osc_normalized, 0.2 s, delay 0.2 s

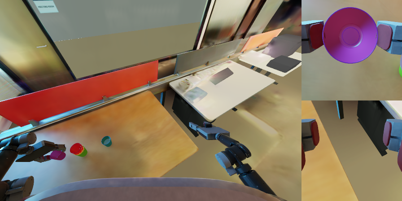R 530 -398 206, 72 2 -69, 2 -100 -1, 105. L 338 755 77, 21 15 -97, 59 -81 0, 60. Base. Camera 78 2 971, 69 0 -73, 0 -100 0

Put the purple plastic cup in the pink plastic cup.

[0.000, 0.000, 0.000, 0.000, 0.000, 0.000, -0.98, 0.002, -0.022, 0.228, -0.005, -0.001, -0.002, 0.81, 0.000, 0.000, 0.000]
